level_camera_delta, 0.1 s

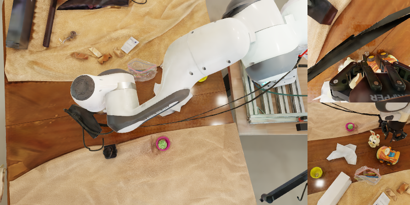R -188 897 160, 1 100 0, -74 0 67, 31. Camera 974, 0 98 21, 100 0 0

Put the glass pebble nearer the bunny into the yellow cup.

R495522497499498501499
